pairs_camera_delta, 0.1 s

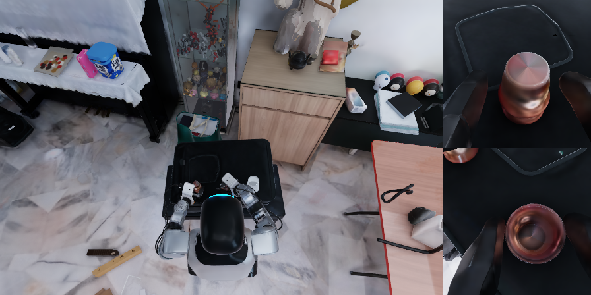R 22 201 1179, -48 1 88, 64 -69 36, 48. L -130 193 1189, 33 -50 80, 94 23 -24, 59. Camera 1846, -2 -53 -85

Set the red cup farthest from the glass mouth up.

R: position x=-2 y=+5 z=+1 rotation rx=-0.9 ry=+0.0 rz=-0.2 grip=-12 | L: position x=+2 y=-4 z=-1 rotation rx=+0.9 ry=-0.2 rz=+0.7 grip=+1
